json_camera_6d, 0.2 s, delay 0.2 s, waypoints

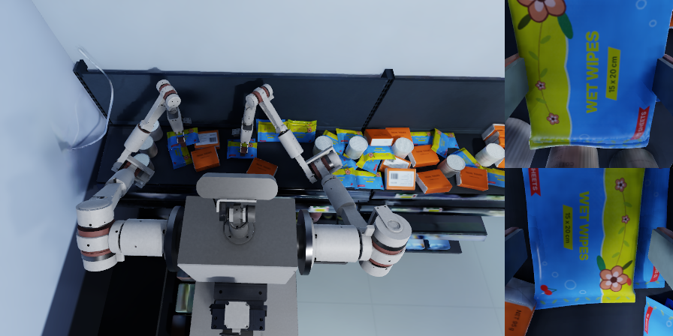R -41 -93 1326, -13 45 88, 4 -89 46, 77. L -299 -128 1291, 0 46 89, 23 86 -45, 72. Camera 1171, 0 -47 -88
{"right": {"position": [-0.041, -0.093, 1.326], "rotation": [-0.991, -0.096, -0.091, 0.043, -0.886, 0.462], "gripper": 0.077}, "left": {"position": [-0.299, -0.128, 1.291], "rotation": [0.974, -0.200, 0.105, 0.226, 0.862, -0.453], "gripper": 0.072}}

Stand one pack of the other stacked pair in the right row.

{"right": {"position": [-0.041, -0.078, 1.340], "rotation": [-0.991, -0.081, -0.102, 0.034, -0.917, 0.397], "gripper": 0.078}, "left": {"position": [-0.299, -0.127, 1.291], "rotation": [0.976, -0.194, 0.101, 0.219, 0.865, -0.452], "gripper": 0.063}}
